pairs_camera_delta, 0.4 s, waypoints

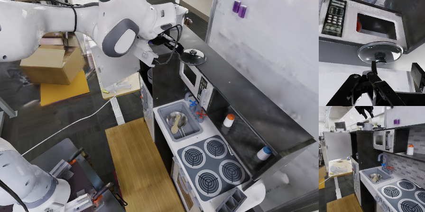R 63 -224 683, 51 12 85, -65 -59 47, 58. Camera 816, 0 -66 -75

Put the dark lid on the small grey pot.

position x=+36 y=-28 z=+4 rotation rx=+0.3 ry=+4.5 rz=-0.3 grip=-1
